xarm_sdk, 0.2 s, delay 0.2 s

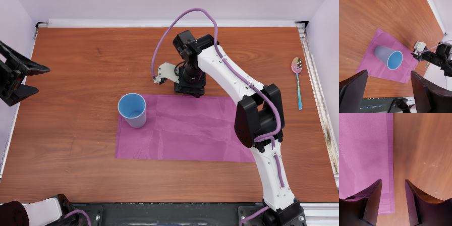R 421 -91 48, 2 12 -99, 100 -4 1, 36. L 317 328 312, 64 -27 -72, 45 -62 64, 64. Camera 1 2 851, 38 0 -92, 0 -100 0
right.set_servo_cartesian([421.4, -90.7, 48.4, 179.4, -6.8, 87.8])
right.set_gripper_position(349)
left.set_servo_cartesian([316.6, 328.0, 312.4, 138.3, -16.2, 49.7])
left.set_gripper_position(619)

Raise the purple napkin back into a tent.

right.set_servo_cartesian([415.4, -93.7, 45.7, 180.8, -6.0, 87.6])
right.set_gripper_position(347)
left.set_servo_cartesian([316.5, 327.7, 312.7, 138.2, -16.2, 49.7])
left.set_gripper_position(620)
